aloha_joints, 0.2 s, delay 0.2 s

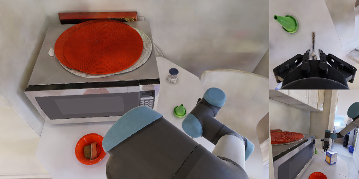R joints -213 -57 101 -134 -90 -18, 591 -220 60, 0 0 -100, -26 -97 0, 33. Camera 129 -9 912, 61 11 -78, 18 -98 -1
[-3.712, -0.993, 1.754, -2.335, -1.573, -0.312, 0.39]

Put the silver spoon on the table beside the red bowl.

[-3.704, -0.963, 1.752, -2.363, -1.573, -0.294, 0.39]
